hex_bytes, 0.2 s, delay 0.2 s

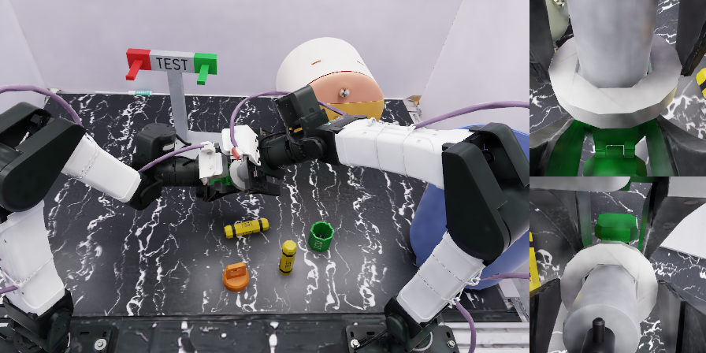R -6 570 555, -78 60 18, -16 -47 87, 72. L -26 610 575, 96 19 21, 10 47 -88, 46. Camera 708, 4 72 69, 100 -6 0

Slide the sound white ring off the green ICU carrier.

86580076E800800800A5C800800800800800800992
